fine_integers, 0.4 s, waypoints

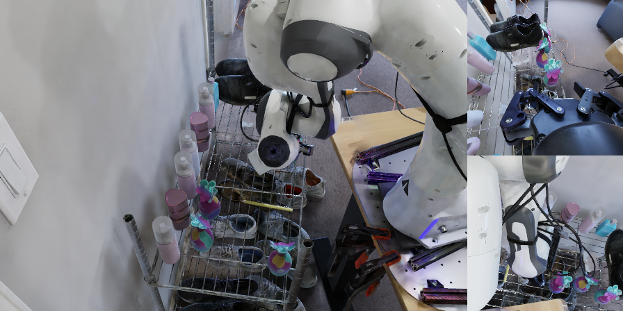R 226 -320 -72, -26 -65 -71, -93 37 0, 87. Camera 448 477 856, -5 -64 -77, -100 8 -1
22591,-31988,-7226,13659,-20179,5603,8730

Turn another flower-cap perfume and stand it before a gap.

20254,-37836,-17826,13663,-20133,5626,8713
